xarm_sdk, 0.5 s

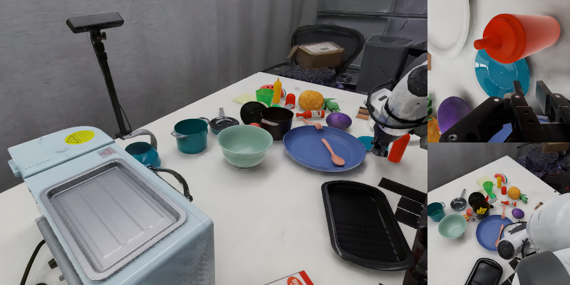R 403 -276 39, 19 -54 -82, -27 77 -58, 22. Camera 312 576 512, 57 -62 -54, -75 -66 -3
arm.set_servo_cartesian([403.1, -275.8, 39.2, -144.9, 0.2, -161.0])
arm.set_gripper_position(214)

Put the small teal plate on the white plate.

arm.set_servo_cartesian([404.3, -280.3, 25.2, -144.6, 0.0, -161.2])
arm.set_gripper_position(207)
